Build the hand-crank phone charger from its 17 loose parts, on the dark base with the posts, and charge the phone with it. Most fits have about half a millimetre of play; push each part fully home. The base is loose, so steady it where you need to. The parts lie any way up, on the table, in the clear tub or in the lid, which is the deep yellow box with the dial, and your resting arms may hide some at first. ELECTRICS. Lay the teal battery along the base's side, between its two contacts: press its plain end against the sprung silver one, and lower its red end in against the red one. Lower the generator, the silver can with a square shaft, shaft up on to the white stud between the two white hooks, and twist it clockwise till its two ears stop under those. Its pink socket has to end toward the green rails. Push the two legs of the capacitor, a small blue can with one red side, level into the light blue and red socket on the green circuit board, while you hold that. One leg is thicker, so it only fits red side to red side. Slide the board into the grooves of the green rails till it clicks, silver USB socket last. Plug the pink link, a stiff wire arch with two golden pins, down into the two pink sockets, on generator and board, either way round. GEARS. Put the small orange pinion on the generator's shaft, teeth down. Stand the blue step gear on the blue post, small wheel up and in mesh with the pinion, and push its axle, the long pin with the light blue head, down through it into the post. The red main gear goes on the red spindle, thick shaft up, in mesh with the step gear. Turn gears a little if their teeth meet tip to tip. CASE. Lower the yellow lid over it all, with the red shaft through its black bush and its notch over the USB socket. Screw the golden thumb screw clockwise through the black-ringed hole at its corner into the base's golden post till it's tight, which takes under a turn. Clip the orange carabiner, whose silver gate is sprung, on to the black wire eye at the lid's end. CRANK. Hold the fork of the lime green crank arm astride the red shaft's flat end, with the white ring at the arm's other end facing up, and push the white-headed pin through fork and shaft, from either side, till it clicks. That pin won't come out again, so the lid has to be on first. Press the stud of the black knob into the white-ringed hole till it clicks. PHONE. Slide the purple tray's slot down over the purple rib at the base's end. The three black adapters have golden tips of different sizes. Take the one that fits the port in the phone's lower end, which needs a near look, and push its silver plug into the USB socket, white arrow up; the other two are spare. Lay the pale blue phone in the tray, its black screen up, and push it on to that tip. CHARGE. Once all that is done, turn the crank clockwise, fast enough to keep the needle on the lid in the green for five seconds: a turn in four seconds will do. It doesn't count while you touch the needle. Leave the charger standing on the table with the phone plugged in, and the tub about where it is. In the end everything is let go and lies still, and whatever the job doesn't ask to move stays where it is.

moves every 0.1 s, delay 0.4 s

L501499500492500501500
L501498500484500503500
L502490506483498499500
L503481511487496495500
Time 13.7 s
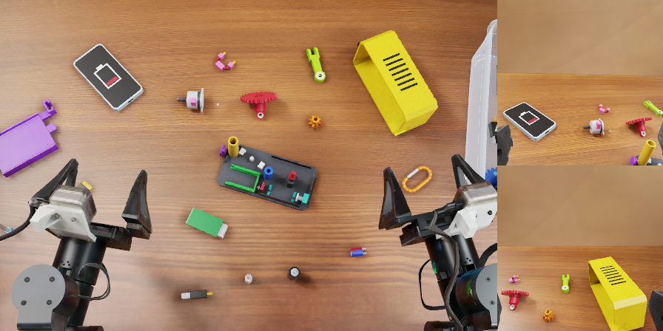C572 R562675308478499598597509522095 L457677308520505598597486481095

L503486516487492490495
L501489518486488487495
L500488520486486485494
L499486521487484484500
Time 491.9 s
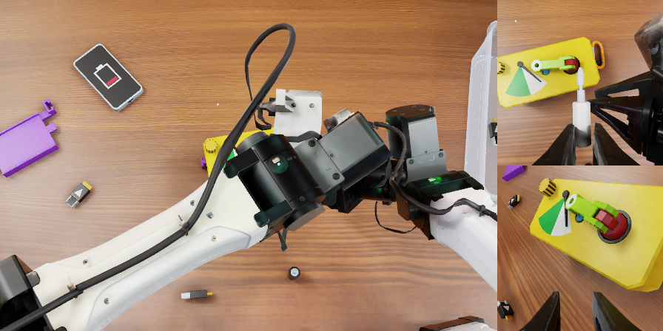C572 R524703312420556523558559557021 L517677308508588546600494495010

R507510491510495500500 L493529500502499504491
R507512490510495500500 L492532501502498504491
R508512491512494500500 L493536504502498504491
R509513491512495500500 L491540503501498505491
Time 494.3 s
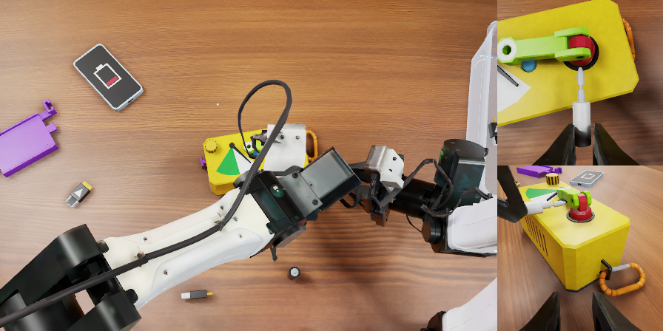C572 R538712316411527536538500593021 L516706311505587549600496496010

R500498499
hold
hold
hold
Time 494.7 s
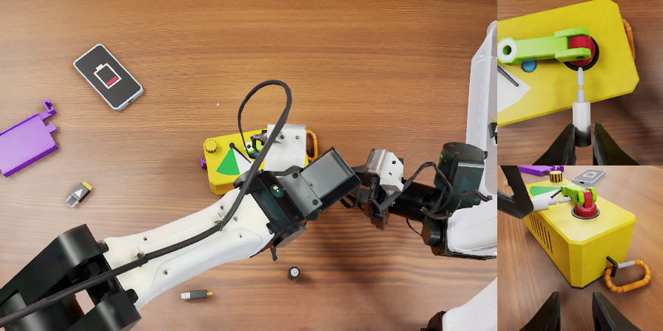C572 R538712314411527536538501593021 L516706311505587549600496496010

hold
L501500502499500499491
L501499504499500498491
L502499505
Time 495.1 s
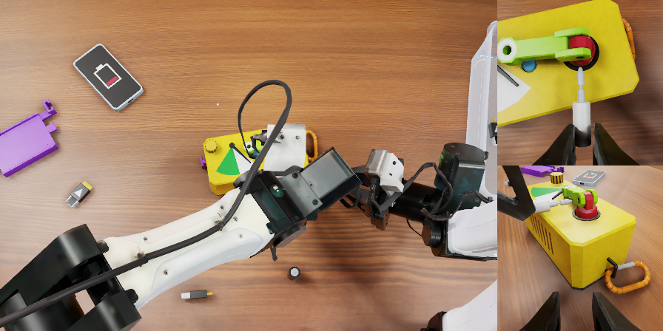C572 R538712314411527536538501593021 L516706311505587549600496496010

L504498505500501497491
L505498505499501497491
L505498505499501497491
L505498507
L505497509
L505496508
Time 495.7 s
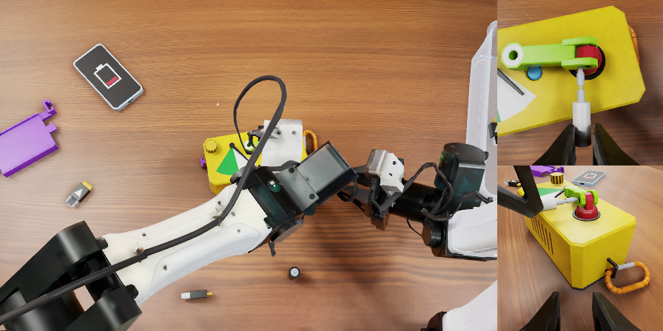C572 R538712314411527536538501593021 L515706313505587549600496497010

L505494508
L505493508
L505493508
L505493508
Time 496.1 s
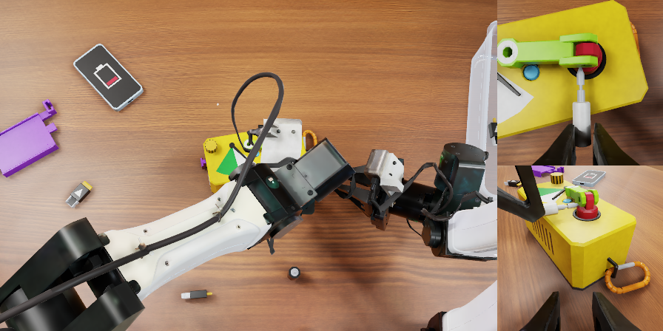C572 R538712314411527536538501593021 L515707313506588547600495496010

L505493508
L505493508
L505493508
L503497504501500499491
L500500499500500500491
hold
L502499496501500498491
L503498493502500497491
L502499492502500497491
L502495492
L503492490
L503492493
L502492496
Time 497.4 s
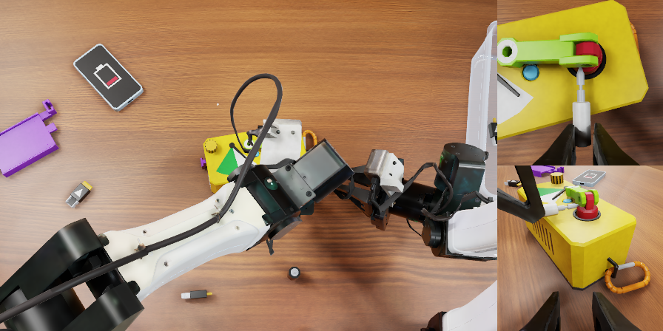C572 R538712314411527536538501593021 L515707313507588548600495496010

L501492499
L502492500
L502492500
L503492499
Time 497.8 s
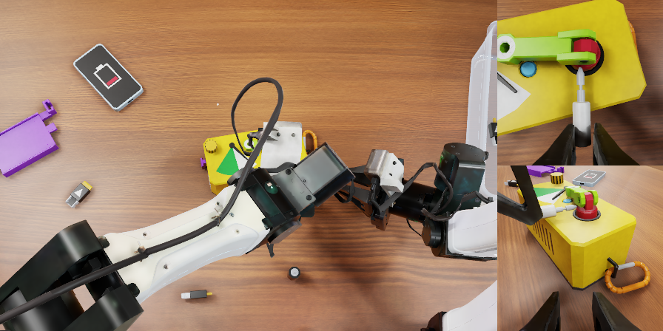C572 R538712314411527536538501593021 L515708312507587548600494496010

L503492498
L503492498
L503492498
L503492499
L503492500
L503492501501499497491
L503493501
L502496500
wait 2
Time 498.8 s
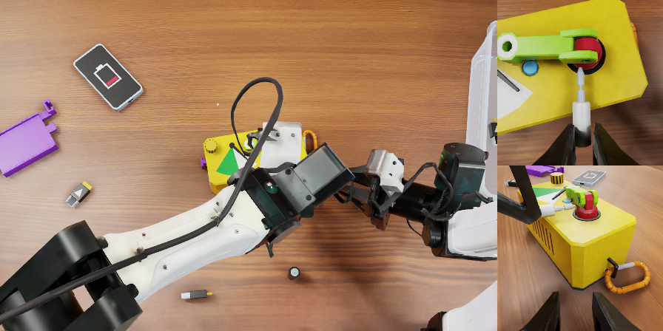C572 R538712314411527536538501593021 L515707312507587548600494496010

hold
L501500500
L502501500499501500491
L503501501
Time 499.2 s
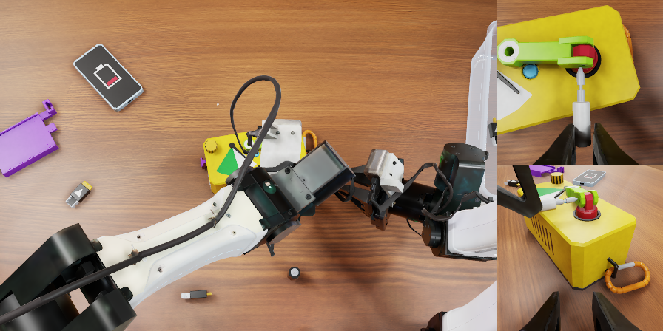C572 R538712314411527536538501593021 L516706312508587549600493497010

L502502502
L501503503
L500504503499502501491
L500505502
